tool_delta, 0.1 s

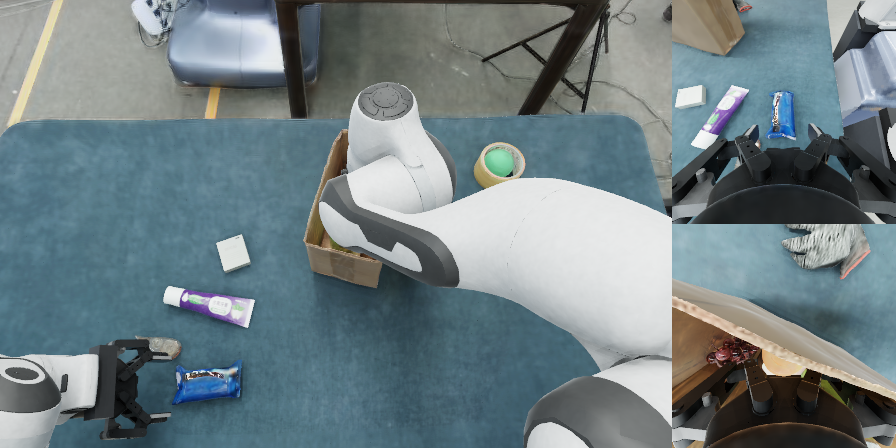R 64 796 361, 0 100 -1, 23 -1 -97, 60. L -275 793 48, 57 82 7, 13 0 -99, 78. Camera 871, 0 92 39, 100 0 0

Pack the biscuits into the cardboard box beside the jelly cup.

R500500500500500500516 L502499526499500500501
